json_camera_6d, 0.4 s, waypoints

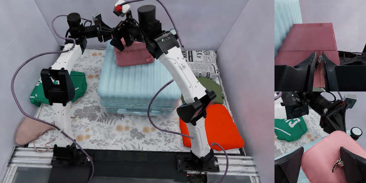R -89 -237 666, -82 -32 47, 51 -79 34, 74. L -107 -289 764, 97 -20 12, 0 -53 -85, 15. Camera 847, 1 -51 -86
{"right": {"position": [-0.089, -0.237, 0.666], "rotation": [-0.261, -0.524, -0.811, 0.510, -0.788, 0.345], "gripper": 0.074}, "left": {"position": [-0.107, -0.289, 0.764], "rotation": [-0.236, -0.826, 0.512, 0.000, -0.527, -0.850], "gripper": 0.015}}

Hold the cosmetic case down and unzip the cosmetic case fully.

{"right": {"position": [-0.096, -0.237, 0.657], "rotation": [-0.238, -0.522, -0.819, 0.484, -0.795, 0.365], "gripper": 0.033}, "left": {"position": [-0.102, -0.298, 0.774], "rotation": [-0.308, -0.804, 0.509, -0.001, -0.535, -0.845], "gripper": 0.028}}
